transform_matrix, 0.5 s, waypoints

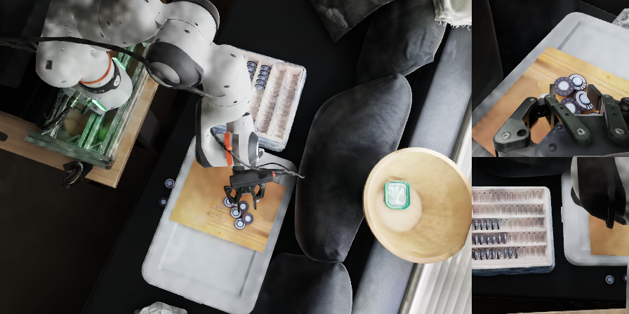R 547 -197 -124, 33 -68 -65, -86 -50 9, 53. Camera 553 -318 1200, -7 20 -98, 94 34 0
matrix: 0.392 -0.859 0.330 0.547 -0.527 -0.504 -0.684 -0.197 0.754 0.094 -0.650 -0.124; gripper: 0.053

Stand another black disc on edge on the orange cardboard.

matrix: 0.396 -0.855 0.335 0.549 -0.532 -0.511 -0.675 -0.196 0.748 0.089 -0.657 -0.127
